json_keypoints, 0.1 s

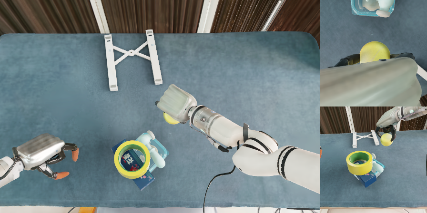R 504 -93 159, 0 -1 -100, 69 72 -1, 56, tips 4 98 121, -3 143 140, -16 90 98, -25 93 73, -49 92 72. L 347 214 162, -29 -47 -83, 93 -35 -13, 34, tips -25 88 121, -16 120 153, 4 76 101, 21 83 94, 39 86 86. Camera 224 -33 866, 40 -2 -92, -3 -100 1
{"right": {"points": [504.3, -91.8, 279.1, 477.4, -120.1, 159.4, 530.3, -65.0, 158.8], "thumb": [4.2, 97.7, 121.0], "index": [-2.8, 143.2, 139.7], "middle": [-15.8, 89.9, 98.2], "ring": [-24.7, 93.4, 72.8], "little": [-48.5, 91.8, 72.1]}, "left": {"points": [382.6, 270.0, 262.2, 372.6, 204.2, 158.8, 322.2, 223.4, 165.7], "thumb": [-25.3, 88.4, 121.5], "index": [-16.1, 119.6, 152.8], "middle": [4.0, 76.2, 100.5], "ring": [21.1, 83.2, 94.4], "little": [38.7, 86.1, 86.1]}}

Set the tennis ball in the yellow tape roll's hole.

{"right": {"points": [472.0, -58.4, 310.6, 461.4, -71.9, 190.7, 481.8, -46.2, 190.5], "thumb": [4.1, 97.5, 121.3]}, "left": {"points": [382.7, 269.9, 262.2, 375.5, 203.0, 158.4, 319.5, 224.4, 166.1], "thumb": [-25.3, 88.5, 121.3], "index": [-16.1, 119.5, 152.8]}}
